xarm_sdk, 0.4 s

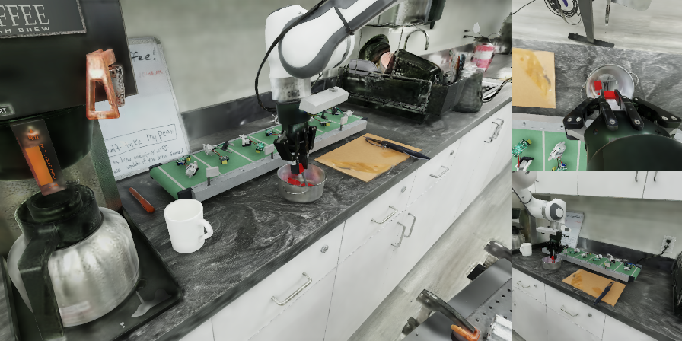R 539 203 71, -20 -6 -98, -26 96 0, 30. Camera 46 625 425, 75 -45 -49, -52 -86 -1
arm.set_servo_cartesian([539.2, 203.4, 71.4, -179.8, -12.0, -164.7])
arm.set_gripper_position(286)

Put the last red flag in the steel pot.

arm.set_servo_cartesian([536.3, 201.5, 73.9, -179.5, -12.1, -164.7])
arm.set_gripper_position(2)
